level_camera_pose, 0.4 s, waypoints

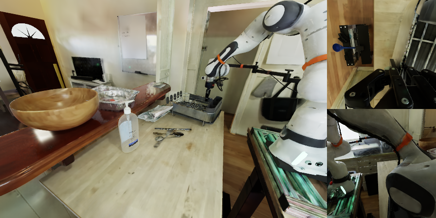R 404 365 993, 1 100 2, -42 2 -91, 10. Camera 464, 2 43 90, 100 -4 0
R601591498501600502458502409010

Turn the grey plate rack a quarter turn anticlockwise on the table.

R600591499500600500462500407000
